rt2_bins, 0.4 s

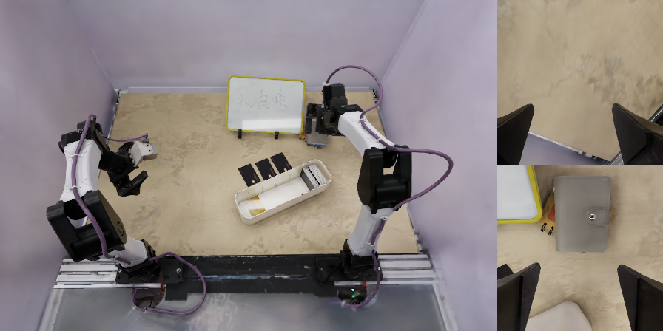R 463 -264 107, 57 -5 -82, -9 -100 0, 87. L 254 367 138, 19 -37 -91, -88 -48 1, 88. Camera -159 13 957, 49 -1 -87, -1 -100 1

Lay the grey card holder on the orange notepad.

0 128 128 128 128 128 128 0 128 128 128 128 128 128 0
